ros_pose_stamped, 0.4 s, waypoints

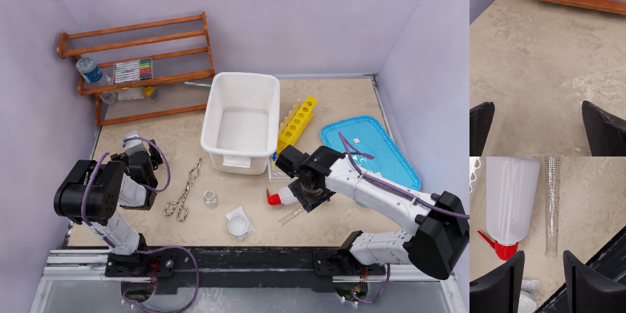R 163 -177 107, 21 -25 -95, -85 -53 -5, 38. L 352 365 50, 84 47 -28, 48 -88 -5, 89. Camera -143 6 898, 50 2 -87, 0 -100 -2
right_pose: {position: {x: 0.1625, y: -0.1770, z: 0.1074}, orientation: {x: 0.860, y: -0.482, z: 0.155, w: 0.057}}
right_gripper: {position: 0.0383}
left_pose: {position: {x: 0.3522, y: 0.3652, z: 0.0496}, orientation: {x: -0.780, y: -0.182, z: -0.575, w: 0.167}}
left_gripper: {position: 0.0886}

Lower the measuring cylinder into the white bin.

right_pose: {position: {x: 0.1548, y: -0.1803, z: 0.0949}, orientation: {x: 0.858, y: -0.484, z: 0.153, w: 0.081}}
left_pose: {position: {x: 0.3523, y: 0.3652, z: 0.0497}, orientation: {x: -0.779, y: -0.182, z: -0.576, w: 0.167}}
